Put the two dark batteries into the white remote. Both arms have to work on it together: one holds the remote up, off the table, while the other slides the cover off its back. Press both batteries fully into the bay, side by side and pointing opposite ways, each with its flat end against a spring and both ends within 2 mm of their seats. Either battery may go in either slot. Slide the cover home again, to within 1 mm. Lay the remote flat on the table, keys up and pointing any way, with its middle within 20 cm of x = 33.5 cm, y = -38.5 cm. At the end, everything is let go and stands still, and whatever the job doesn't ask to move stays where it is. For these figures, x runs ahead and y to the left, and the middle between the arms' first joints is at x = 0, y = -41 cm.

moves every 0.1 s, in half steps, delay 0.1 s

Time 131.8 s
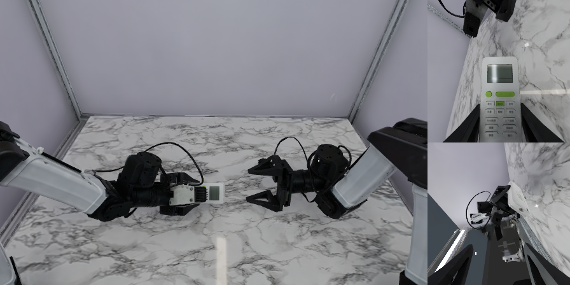C541 R524625354401500488503596473080 L491642363574552542502561421055

R504484493 L510548465432490518490
R504486495 L510554459432488520490
R504486495 L510558451431488521490
R502488499 L510558445431486523490
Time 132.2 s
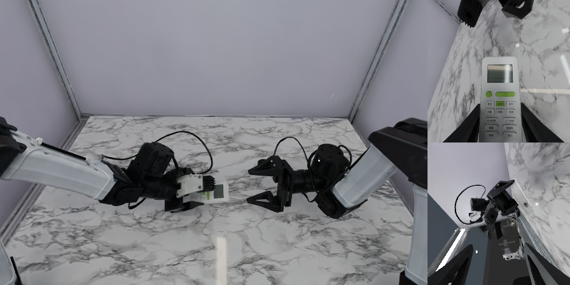C541 R525625353401500486503596472080 L494643362570564534507541409055

R502492501 L511558443433484524490
L511556443434482524490
L505560447444486521490
L497560453455490520490
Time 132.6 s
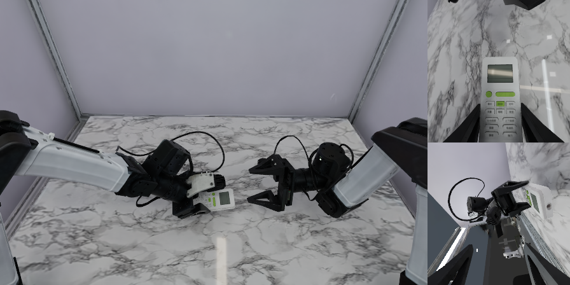C541 R525623352401499485503596472080 L498647358563574522512519403055

L491558460464492516490
L493550467471494514490
L500540471476498510490
L504534474479498508490
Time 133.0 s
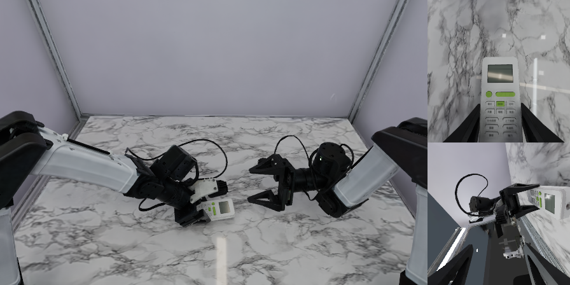C541 R525623352401499485503596472080 L497654355558580516517508402055

L504534474479500508490
L505532474481500509490
L503528476483502508490
L500522477484502506490
